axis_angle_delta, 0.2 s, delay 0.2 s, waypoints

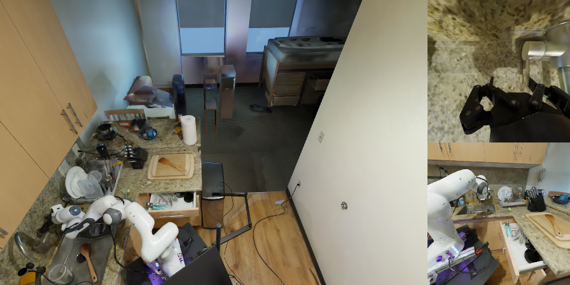R 709 594 135, 52 72 -47, -81 58 0, 88. Camera -611 77 1547, 58 -47 -67, -63 -78 0

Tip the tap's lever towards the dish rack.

position: 1.5 -1.0 -0.2; rotation: 0.04 0.85 0.53 0.7; gripper: 8.8
